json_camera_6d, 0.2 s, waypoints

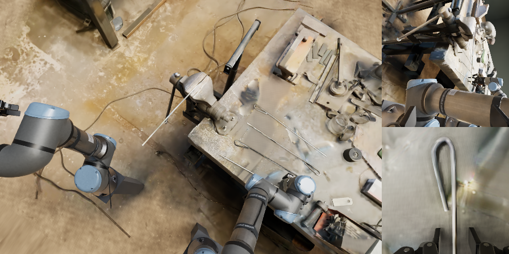R 439 303 1259, 0 27 96, -51 83 -23, 37. L -658 -62 971, 87 13 48, 50 -17 -85, 88. Camera 1311, 0 -26 -96
{"right": {"position": [0.439, 0.303, 1.259], "rotation": [0.861, 0.490, -0.137, -0.508, 0.831, -0.227], "gripper": 0.037}, "left": {"position": [-0.658, -0.062, 0.971], "rotation": [0.026, -0.976, 0.216, 0.500, -0.174, -0.848], "gripper": 0.088}}

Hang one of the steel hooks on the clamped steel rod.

{"right": {"position": [0.439, 0.304, 1.263], "rotation": [0.860, 0.491, -0.138, -0.510, 0.831, -0.223], "gripper": 0.037}, "left": {"position": [-0.658, -0.061, 0.972], "rotation": [0.029, -0.977, 0.212, 0.497, -0.170, -0.851], "gripper": 0.088}}
